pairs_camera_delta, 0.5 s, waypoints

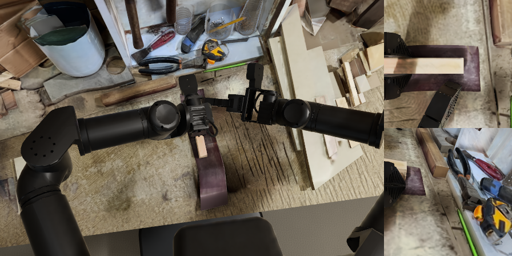R 44 -90 1037, -71 -12 69, 69 5 72, 0. L 18 -6 1002, 0 19 98, 98 -18 4, 26. Camera 993, 0 -26 -96

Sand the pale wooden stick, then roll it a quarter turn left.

R: position x=+2 y=+4 z=+3 rotation rx=-0.4 ry=+0.5 rz=-0.2 grip=+1 | L: position x=-12 y=-33 z=+12 rotation rx=+0.4 ry=-0.8 rz=-0.8 grip=-26
